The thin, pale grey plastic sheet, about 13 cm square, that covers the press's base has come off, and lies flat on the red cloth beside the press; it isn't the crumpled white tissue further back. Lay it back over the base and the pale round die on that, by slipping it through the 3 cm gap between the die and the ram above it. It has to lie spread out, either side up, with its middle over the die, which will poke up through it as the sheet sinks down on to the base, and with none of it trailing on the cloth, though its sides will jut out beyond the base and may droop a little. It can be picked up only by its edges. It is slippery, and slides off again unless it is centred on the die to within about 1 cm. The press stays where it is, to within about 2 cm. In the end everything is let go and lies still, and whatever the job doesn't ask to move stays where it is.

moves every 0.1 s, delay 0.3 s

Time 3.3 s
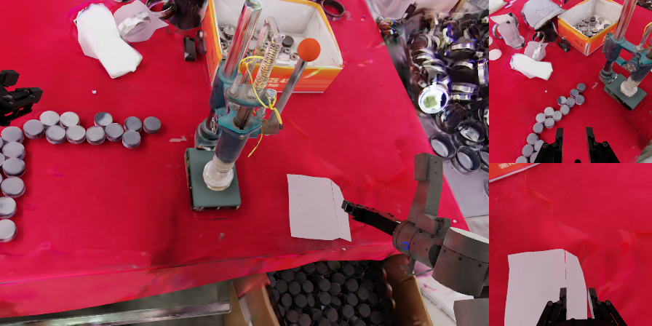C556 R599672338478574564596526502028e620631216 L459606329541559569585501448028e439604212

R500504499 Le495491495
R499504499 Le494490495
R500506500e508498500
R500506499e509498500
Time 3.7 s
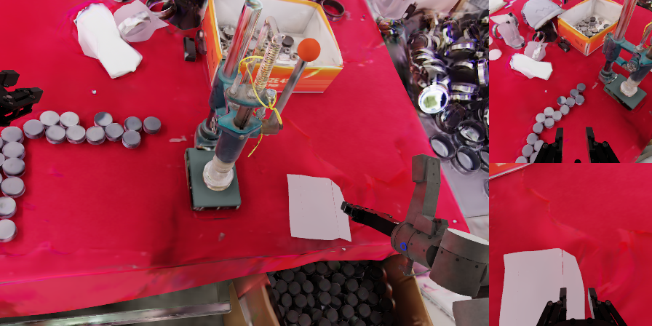C556 R599674338479574564597526502028e622631217 L459606330542559569585501448028e438603211

R502505499
R500504500
R500504500
R500504500
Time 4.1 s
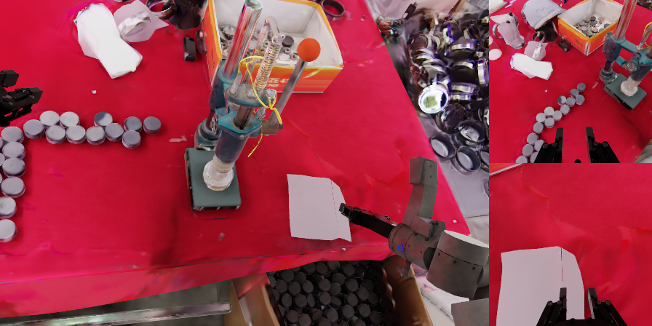C556 R599676338479574564597526502028e624630217 L459606329541559569585501448028e437602210

R499504500 Le496493497
R499503500 Le496492496
R500505499
R500507499e506499500
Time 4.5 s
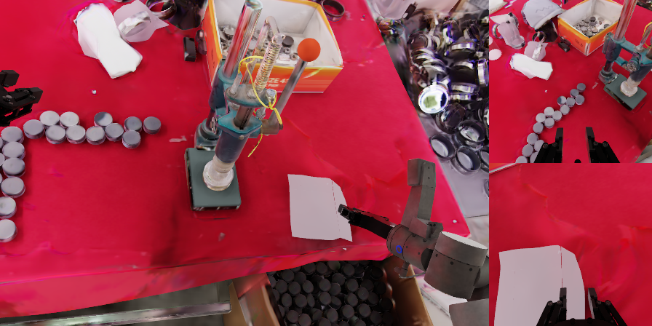C556 R599677338479574564597526502028e624630217 L459606330541559569585501448028e437601210

R500507498e507498500
R500500500500500500500
hold
hold
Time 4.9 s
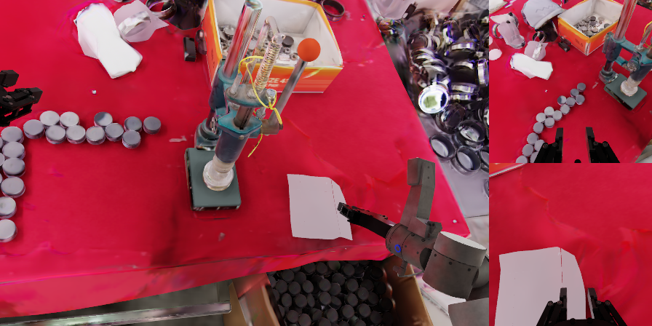C556 R599677339478573565596526503027e625630217 L459606329541559569585501448028e436600209

hold
R500501500500500500474
R500501500500500500474
R500501500500500500484
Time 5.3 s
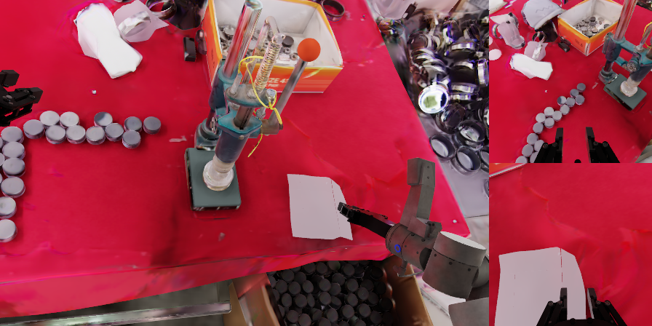C556 R599677339478573565596526503026e626630217 L459606329541559569585501448028e436599209

R500500500500500500492
R500500500500500500492
R500500500500500500492
hold
